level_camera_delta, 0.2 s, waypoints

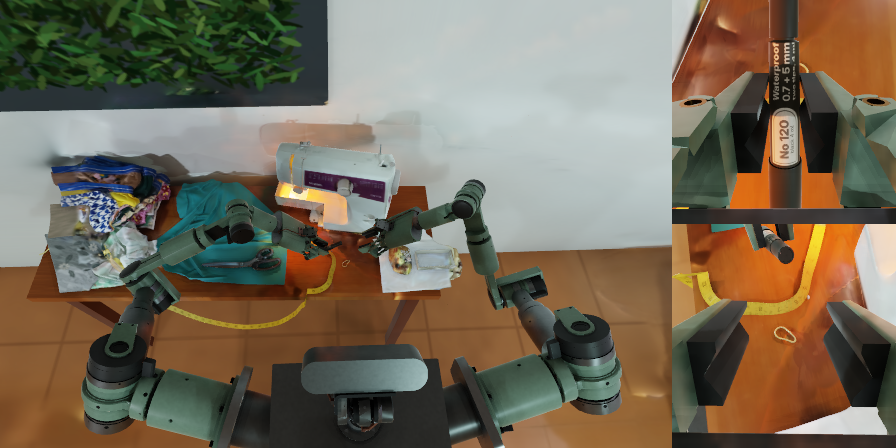R 95 1064 547, -64 76 11, 23 5 97, 39. L -32 1126 557, 64 77 5, 8 0 -100, 15. Camera 1231, 1 87 49, 100 -1 0

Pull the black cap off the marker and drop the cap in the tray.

R468499513506468520490 L500500500500500500485
